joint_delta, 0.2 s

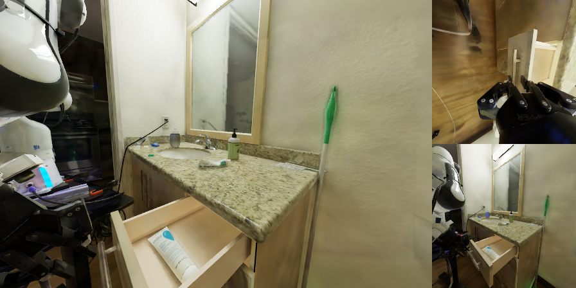R joints -85 27 -25 -128 64 130 -50, -79 -504 -37, 51 -15 -85, 78 -32 53, 32. Camera -176 -797 202, 91 39 -14, 40 -92 3

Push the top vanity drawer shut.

R487563527548534481488501
